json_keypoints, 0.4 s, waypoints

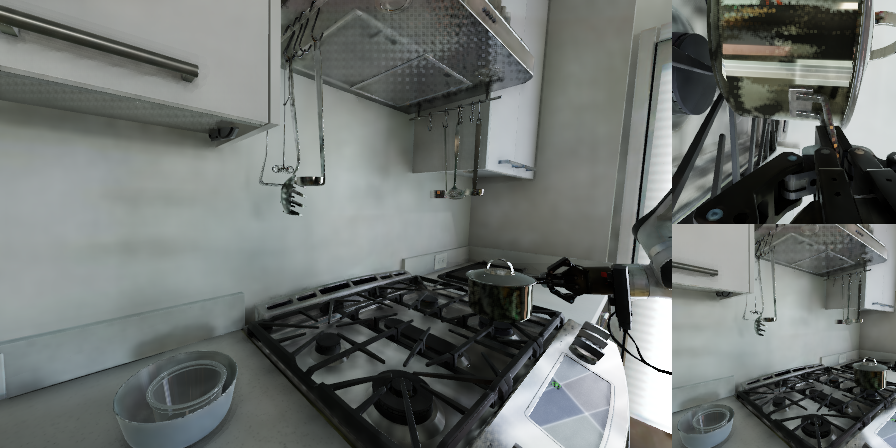R 561 -163 149, 78 61 -16, 10 14 99, 6. Camera 50 666 373, 93 -35 -9, -35 -94 2
{"arm": {"points": [468.1, -236.3, 168.5, 560.0, -165.1, 136.1, 562.6, -161.6, 161.5]}}

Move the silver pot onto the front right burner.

{"arm": {"points": [482.2, -257.8, 166.7, 578.8, -189.8, 143.3, 580.1, -187.8, 163.1]}}
